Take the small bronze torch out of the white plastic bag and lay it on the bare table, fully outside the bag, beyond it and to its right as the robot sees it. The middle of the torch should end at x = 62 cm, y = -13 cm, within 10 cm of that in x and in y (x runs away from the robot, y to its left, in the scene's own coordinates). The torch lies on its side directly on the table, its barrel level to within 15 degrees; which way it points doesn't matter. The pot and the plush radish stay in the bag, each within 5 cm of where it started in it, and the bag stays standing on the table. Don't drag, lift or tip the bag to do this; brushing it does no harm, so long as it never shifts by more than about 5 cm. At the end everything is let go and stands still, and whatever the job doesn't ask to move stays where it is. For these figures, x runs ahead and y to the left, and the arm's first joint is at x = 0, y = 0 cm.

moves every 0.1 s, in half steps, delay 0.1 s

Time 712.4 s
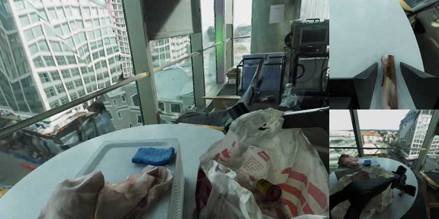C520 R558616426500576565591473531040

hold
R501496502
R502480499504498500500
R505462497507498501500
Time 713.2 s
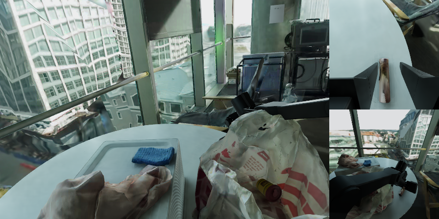C520 R558603424496572569592474531040

R510420481505498513500
R507428483504498511500
R507442483501500511500
R507452483500500509500
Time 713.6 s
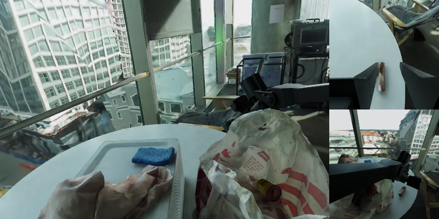C520 R559588421490569572593481532040

R504472491501500506500
R501492497
hold
hold
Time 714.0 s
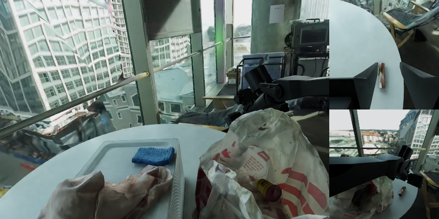C520 R560583419487568572594484532040

hold
hold
hold
hold
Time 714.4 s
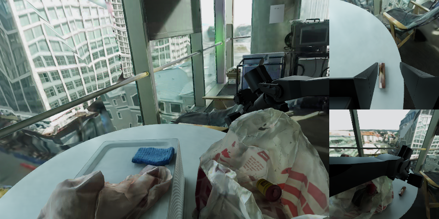C520 R560583419487568572594484532040

hold
hold
hold
hold
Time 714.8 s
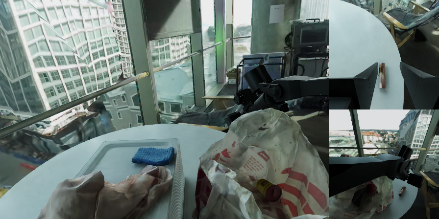C520 R560583419487568572594484532040

hold
hold
hold
hold
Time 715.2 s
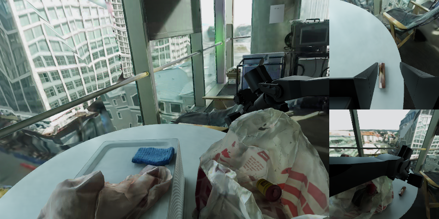C520 R560583419487568572594484532040

done
